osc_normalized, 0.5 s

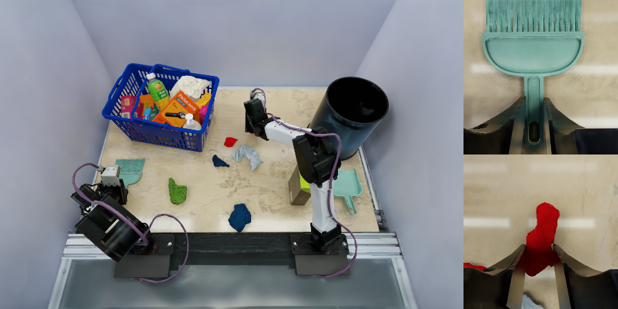R 490 -95 56, 73 1 -68, 1 -100 0, 32. L 205 430 19, 80 1 -60, 0 -100 0, 21. Camera -163 9 978, 48 -1 -88, 0 -100 1

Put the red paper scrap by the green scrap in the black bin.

[-0.029, -0.389, 0.620, -0.023, 0.008, 0.004, 0.40, 0.000, 0.000, 0.000, 0.000, 0.000, 0.000, 1.00]
